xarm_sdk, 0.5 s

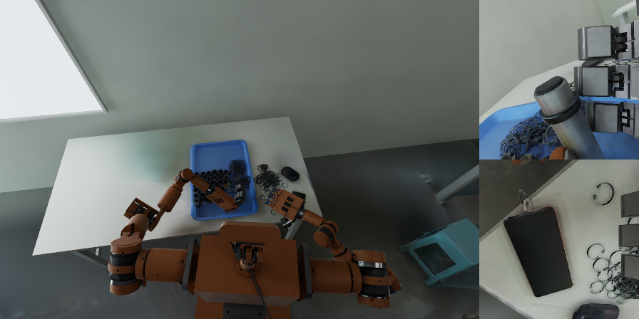R 376 -201 83, -3 -44 -90, -100 -5 5, 86, tips -130 -41 141, -189 -138 128, -166 -168 126, -140 -193 113. L 540 106 66, 98 -18 -11, -15 -97 20, 25, tips -135 63 126, -131 103 123, -96 118 121, -72 142 109. Camera -166 12 1399, 56 4 -83, 6 -100 0
right.set_servo_cartesian([376.5, -201.0, 82.7, 176.6, -26.0, -85.9])
right.set_gripper_position(638)
right.move_thumb(-129.5, -41.0, 141.2)
right.move_index(-189.3, -137.7, 128.4)
right.move_middle(-166.5, -168.2, 126.0)
right.move_ring(-140.3, -193.3, 113.3)
left.set_servo_cartesian([540.0, 105.8, 66.3, 118.8, -76.9, 51.6])
left.set_gripper_position(173)
left.move_thumb(-134.7, 62.7, 125.8)
left.move_index(-130.6, 102.7, 123.2)
left.move_middle(-95.7, 118.1, 120.7)
left.move_ring(-71.6, 141.6, 109.2)

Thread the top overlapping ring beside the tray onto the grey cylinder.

right.set_servo_cartesian([372.4, -197.5, 84.6, 176.3, -25.5, -89.2])
right.set_gripper_position(634)
right.move_thumb(-129.5, -40.7, 141.3)
left.set_servo_cartesian([540.1, 106.1, 66.2, 118.9, -76.9, 51.5])
left.set_gripper_position(170)
left.move_thumb(-134.5, 62.5, 126.0)
left.move_index(-130.5, 102.7, 123.6)
left.move_middle(-95.8, 118.3, 120.8)
